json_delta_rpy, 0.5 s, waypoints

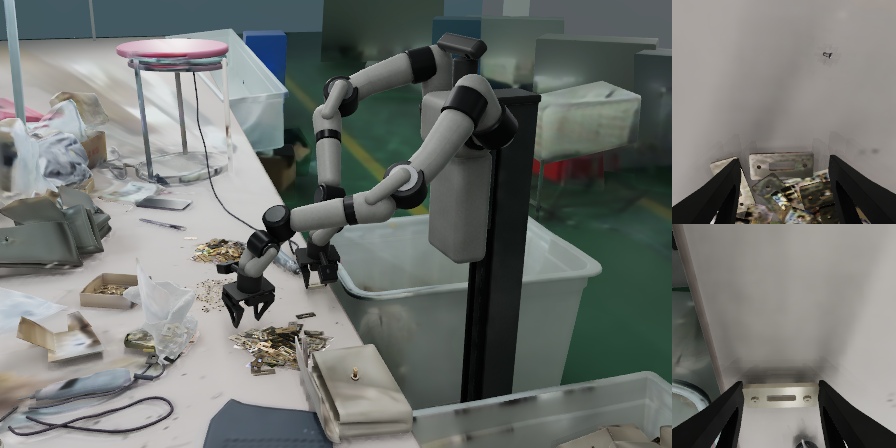R 355 -50 19, -1 -22 -97, 100 -4 0, 46. L 574 108 30, 6 -19 -98, -95 -32 1, 55. Camera 914 1637 828, -32 -88 -34, -94 34 0

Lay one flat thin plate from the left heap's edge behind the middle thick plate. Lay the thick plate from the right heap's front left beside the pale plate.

{"right": {"position": {"x": 1.9, "y": -2.7, "z": 4.1}, "rotation": {"roll": -0.1, "pitch": -0.5, "yaw": -0.1}, "grip": 0.65}, "left": {"position": {"x": -0.1, "y": 0.0, "z": 0.0}, "rotation": {"roll": 0.2, "pitch": 0.0, "yaw": 0.5}}}
